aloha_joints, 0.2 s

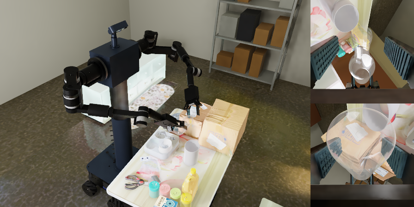R joints -7 48 -73 119 46 87, 610 -116 306, 35 65 -68, -83 -12 -54, 59. L joints 12 44 -85 74 -28 74, 598 74 286, 49 -67 -56, 81 10 58, 66. Camera 1215 -1298 1400, -46 68 -56, 83 56 0
[0.214, 0.771, -1.492, 1.286, -0.487, 1.294, 0.78, -0.122, 0.834, -1.267, 2.070, 0.798, 1.514, 0.70]

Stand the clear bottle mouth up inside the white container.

[0.214, 0.771, -1.492, 1.286, -0.487, 1.294, 0.66, -0.122, 0.834, -1.267, 2.070, 0.798, 1.514, 0.63]
